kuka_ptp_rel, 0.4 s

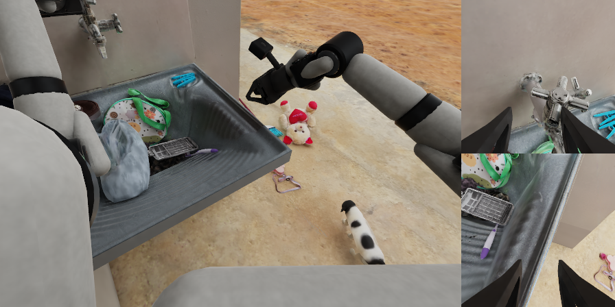R joints -41 30 -32 -105 41 56 -16, 613 -4 83, 48 59 -65, 78 -63 0, 33. L joints -38 19 26 -101 12 71 -9, 679 426 290, 92 20 -34, 22 -98 0, 45. Torso joints 703. Base. Camera 65 59 420, 69 0 -72, -1 -100 -1

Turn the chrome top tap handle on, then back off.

R: GRIP(33.7)
L: PTP_REL {A1 0.46, A2 0.17, A3 0.36, A4 -0.41, A5 -0.12, A6 -0.04, A7 0.13}
L: GRIP(45.9)
SET_base({forward 0.0, left 0.0, turn_left -0.06})
